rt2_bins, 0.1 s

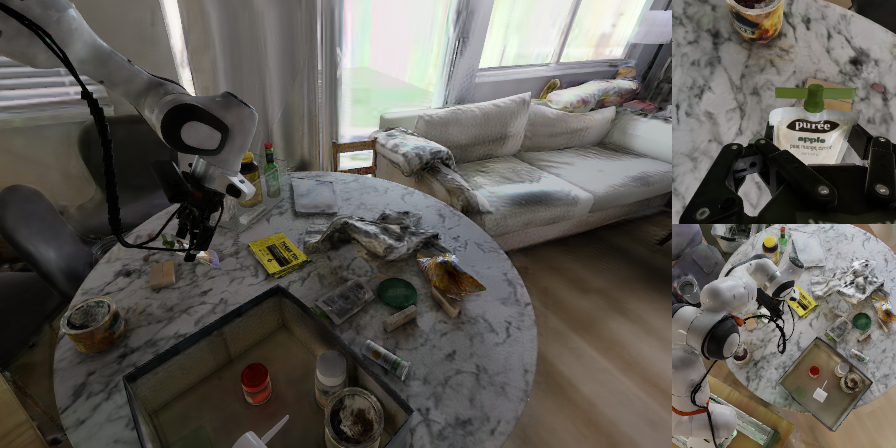R 494 71 92, -48 21 -85, 32 95 5, 75. Camera 232 -527 556, 67 48 -57, 59 -81 1

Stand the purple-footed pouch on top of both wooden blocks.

0 127 132 130 133 138 118 153
